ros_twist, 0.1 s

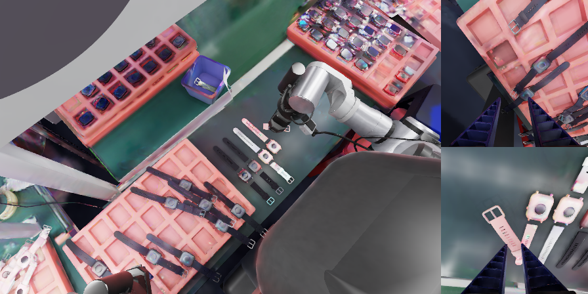R 305 -350 57, 8 2 -100, -22 98 0, 23. L 207 249 167, 0 0 -100, 87 -49 -1, 44. Camera 176 39 862, 24 -23 -94, -70 -71 0

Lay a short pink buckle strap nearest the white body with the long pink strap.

right_twist: {linear: {x: -0.132, y: 0.044, z: 0.014}, angular: {x: 0.02, y: -0.02, z: -0.65}}
right_gripper: {position: 0.000}
left_twist: {linear: {x: 0.000, y: 0.000, z: 0.000}, angular: {x: 0.00, y: 0.00, z: 0.00}}
left_gripper: {position: 0.044}
